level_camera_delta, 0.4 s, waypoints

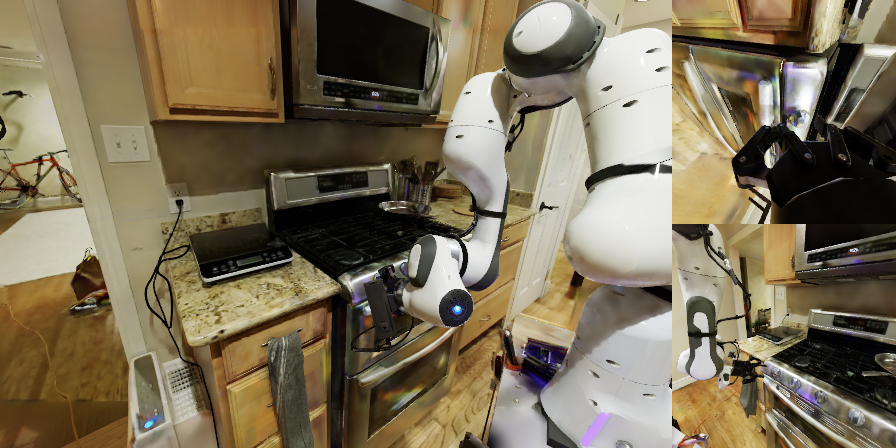R 142 442 721, -23 42 88, -27 -89 36, 50. Camera 450, 0 32 95, 100 -1 0

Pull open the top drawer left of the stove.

R431503438500499502516
